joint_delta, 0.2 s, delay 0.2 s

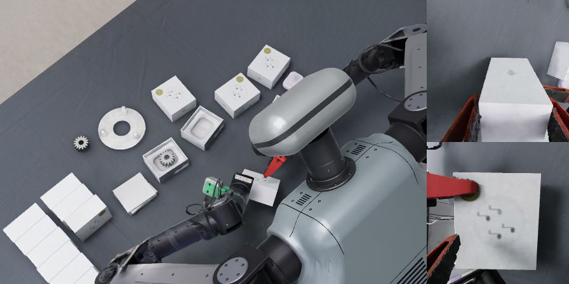R joints 1 126 -42 -31 -34 59, 225 -70 84, -5 79 -61, 33 -56 -76, 91. L joints 3 148 -30 72 82 -137, 229 16 86, 31 -56 -77, 38 -67 64, 46. Camera -81 399 1390, 32 -28 -90, -66 -75 0

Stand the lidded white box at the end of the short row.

R512473511522508481501 L483479544483515483454
